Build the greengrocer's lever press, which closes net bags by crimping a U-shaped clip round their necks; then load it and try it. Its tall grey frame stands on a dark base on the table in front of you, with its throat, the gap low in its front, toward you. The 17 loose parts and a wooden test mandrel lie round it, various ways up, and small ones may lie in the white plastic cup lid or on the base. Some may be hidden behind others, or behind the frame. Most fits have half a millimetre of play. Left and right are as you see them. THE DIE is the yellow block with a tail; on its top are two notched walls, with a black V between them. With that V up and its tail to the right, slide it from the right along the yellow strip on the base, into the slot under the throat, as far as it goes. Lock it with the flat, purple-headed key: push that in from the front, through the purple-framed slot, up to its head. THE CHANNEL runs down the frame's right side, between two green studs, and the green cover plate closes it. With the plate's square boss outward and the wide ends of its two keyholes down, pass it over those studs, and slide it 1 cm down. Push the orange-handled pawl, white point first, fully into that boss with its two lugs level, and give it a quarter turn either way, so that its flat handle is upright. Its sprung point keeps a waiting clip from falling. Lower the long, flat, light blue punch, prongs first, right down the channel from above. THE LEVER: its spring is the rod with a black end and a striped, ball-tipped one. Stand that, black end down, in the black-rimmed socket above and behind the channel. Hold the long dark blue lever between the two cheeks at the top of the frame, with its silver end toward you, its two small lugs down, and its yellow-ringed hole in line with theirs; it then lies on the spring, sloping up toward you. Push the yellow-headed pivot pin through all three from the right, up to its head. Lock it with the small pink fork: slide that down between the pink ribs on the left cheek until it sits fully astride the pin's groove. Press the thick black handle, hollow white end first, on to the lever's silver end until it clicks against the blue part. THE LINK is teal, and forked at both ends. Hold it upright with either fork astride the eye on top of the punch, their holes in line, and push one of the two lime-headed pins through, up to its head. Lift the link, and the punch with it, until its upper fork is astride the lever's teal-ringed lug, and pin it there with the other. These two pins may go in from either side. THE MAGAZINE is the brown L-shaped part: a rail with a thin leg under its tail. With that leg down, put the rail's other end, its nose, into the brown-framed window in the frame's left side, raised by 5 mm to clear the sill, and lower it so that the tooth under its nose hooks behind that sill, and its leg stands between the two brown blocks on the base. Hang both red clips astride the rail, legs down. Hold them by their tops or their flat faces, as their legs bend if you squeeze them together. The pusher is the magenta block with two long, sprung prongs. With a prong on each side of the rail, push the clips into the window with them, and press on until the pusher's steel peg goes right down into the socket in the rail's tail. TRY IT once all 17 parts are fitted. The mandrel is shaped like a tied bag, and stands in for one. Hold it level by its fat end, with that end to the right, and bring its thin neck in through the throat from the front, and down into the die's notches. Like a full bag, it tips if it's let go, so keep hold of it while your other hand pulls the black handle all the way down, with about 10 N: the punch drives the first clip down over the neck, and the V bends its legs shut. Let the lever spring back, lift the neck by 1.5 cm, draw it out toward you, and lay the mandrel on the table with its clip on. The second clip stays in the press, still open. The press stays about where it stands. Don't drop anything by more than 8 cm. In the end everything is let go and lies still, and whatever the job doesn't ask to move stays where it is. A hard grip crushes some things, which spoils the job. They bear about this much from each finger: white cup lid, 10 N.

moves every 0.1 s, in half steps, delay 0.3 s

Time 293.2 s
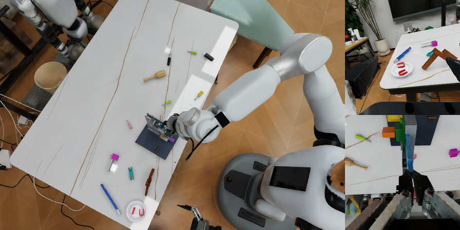C572 R488723312455586526448499414008e594633343 L498740221406504533533524591102e654749163

R498496501
R498496501
R498500501
R498504501
R499506503
R501508502
R502510499
R501510497
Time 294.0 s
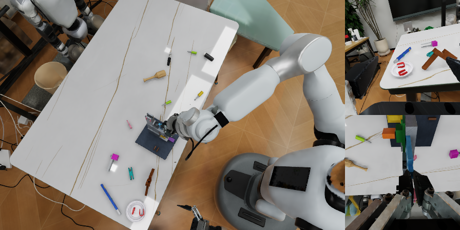C572 R487723312455585526448499414008e594634343 L498740221406504533533524591102e654749163

R501510497
R499512498e493514508
R497514499e491516509
R499512498
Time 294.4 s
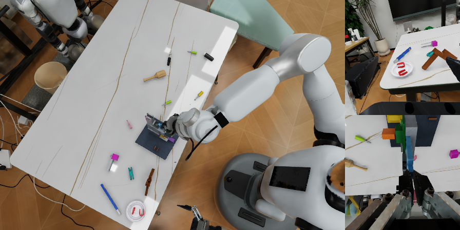C572 R487724312455585526448498414008e594634344 L498740221406504533533524591102e654749163

R500506500
R502504499
R504506500
R504506498
